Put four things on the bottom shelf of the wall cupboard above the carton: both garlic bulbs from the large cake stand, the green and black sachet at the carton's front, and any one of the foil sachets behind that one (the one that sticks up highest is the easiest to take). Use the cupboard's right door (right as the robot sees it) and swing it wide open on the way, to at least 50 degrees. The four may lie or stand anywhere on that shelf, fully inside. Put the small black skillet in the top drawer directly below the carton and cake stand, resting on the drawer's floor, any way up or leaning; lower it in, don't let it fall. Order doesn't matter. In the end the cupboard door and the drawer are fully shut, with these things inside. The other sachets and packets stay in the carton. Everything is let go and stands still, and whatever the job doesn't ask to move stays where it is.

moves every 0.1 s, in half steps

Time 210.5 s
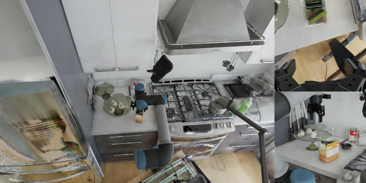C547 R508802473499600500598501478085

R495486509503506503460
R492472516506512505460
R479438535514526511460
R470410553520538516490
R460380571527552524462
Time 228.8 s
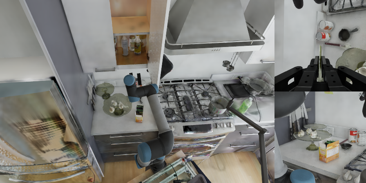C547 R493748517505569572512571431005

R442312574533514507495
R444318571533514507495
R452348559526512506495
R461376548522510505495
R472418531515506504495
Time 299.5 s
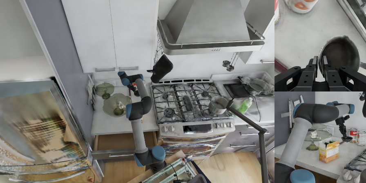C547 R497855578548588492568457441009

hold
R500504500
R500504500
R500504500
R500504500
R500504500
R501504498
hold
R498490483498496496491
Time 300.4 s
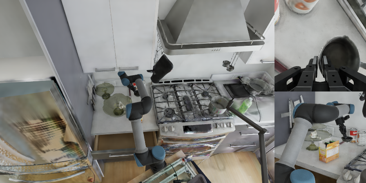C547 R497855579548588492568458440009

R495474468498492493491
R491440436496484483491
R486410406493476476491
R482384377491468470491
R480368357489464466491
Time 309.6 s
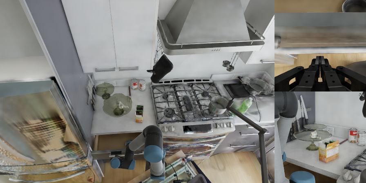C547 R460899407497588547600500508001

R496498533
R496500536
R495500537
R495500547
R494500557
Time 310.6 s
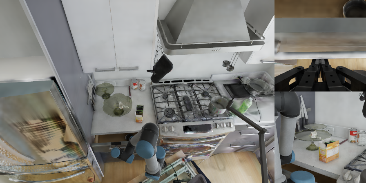C547 R458899430497588547600499508001

R488498650
R487498632
R489498618
R489498602
R489498589
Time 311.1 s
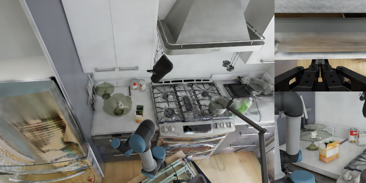C547 R456899449497588547600499508001

R490498575
R490498562
R493498543
R494496529
R494496516
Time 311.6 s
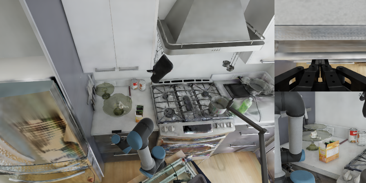C547 R456899457497588547600499508001

R495496509
R495496506
R495496506
R495496503
R495498503
R496498502
R496498502
R496498502
R496498502
R496498502
R496498502
R497498500
R497498500
R497498500
R497498500
R498492483
R499488466
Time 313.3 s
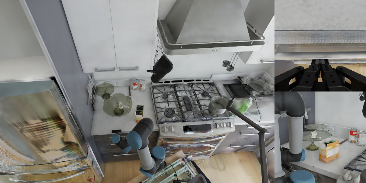C547 R455899458497588547600500508001

R503472446502500501540
R506460430500500500540
R510440418500500500540
R511422411500500500540
R512422419498500499540
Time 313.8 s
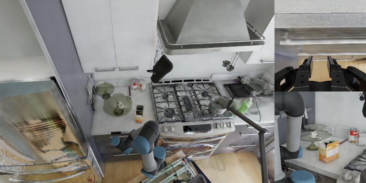C547 R455892449496588547600500508034

R511428429498500499540
R509448448498500499540
R507468467500500500540
R505482478500500500537
R503492487500500500525
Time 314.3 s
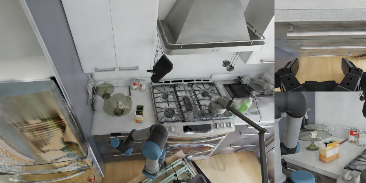C547 R456884442496588547600500508078

R504498493501498498510
R502500494
R504500495
R503502497
R503502497
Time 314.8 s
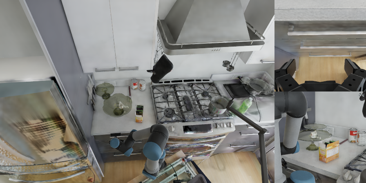C547 R456884441496588547600500508085

R503502497
hold
hold
hold
hold
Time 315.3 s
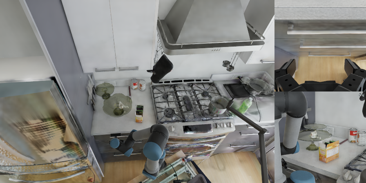C547 R457884441496588547600500509085

hold
hold
hold
hold
hold
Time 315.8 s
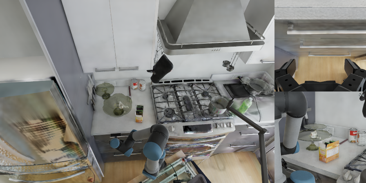C547 R457884441496588547600500509085

hold
hold
hold
hold
hold
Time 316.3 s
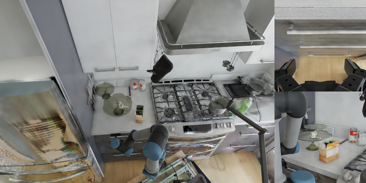C547 R457884441496588547600500509085

done
